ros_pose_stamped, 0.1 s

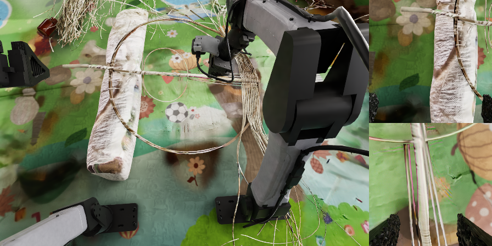R 430 -143 84, 12 34 -93, 98 -18 7, 53. L 278 259 311, 46 0 -89, 0 -100 0, 94. Camera 53 -42 579, 36 0 -93, -7 -100 -3
right_pose: {position: {x: 0.4302, y: -0.1433, z: 0.0839}, orientation: {x: -0.751, y: -0.634, z: -0.158, w: 0.090}}
right_gripper: {position: 0.0526}
left_pose: {position: {x: 0.2782, y: 0.2589, z: 0.3107}, orientation: {x: -0.971, y: -0.001, z: -0.239, w: 0.000}}
left_gripper: {position: 0.0940}

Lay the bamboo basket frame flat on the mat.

right_pose: {position: {x: 0.4285, y: -0.1343, z: 0.0860}, orientation: {x: -0.742, y: -0.641, z: -0.163, w: 0.110}}
right_gripper: {position: 0.0522}
